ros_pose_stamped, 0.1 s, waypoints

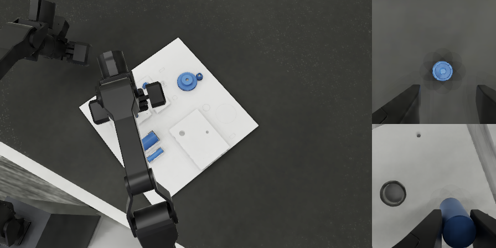R 413 69 88, 22 17 -96, 61 -79 0, 12. L 515 320 55, 37 5 -93, 14 -99 0, 29. Camera 185 -180 897, 27 11 -96, 34 -94 -1
right_pose: {position: {x: 0.4127, y: 0.0693, z: 0.0878}, orientation: {x: -0.937, y: -0.320, z: -0.131, w: 0.044}}
right_gripper: {position: 0.0124}
left_pose: {position: {x: 0.5145, y: 0.3204, z: 0.0552}, orientation: {x: -0.979, y: -0.068, z: -0.190, w: 0.013}}
left_gripper: {position: 0.0295}

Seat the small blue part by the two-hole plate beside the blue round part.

right_pose: {position: {x: 0.3901, y: 0.1110, z: 0.0878}, orientation: {x: -0.922, y: -0.361, z: -0.130, w: 0.050}}
right_gripper: {position: 0.0069}
left_pose: {position: {x: 0.5145, y: 0.3204, z: 0.0551}, orientation: {x: -0.979, y: -0.070, z: -0.191, w: 0.012}}
left_gripper: {position: 0.0291}
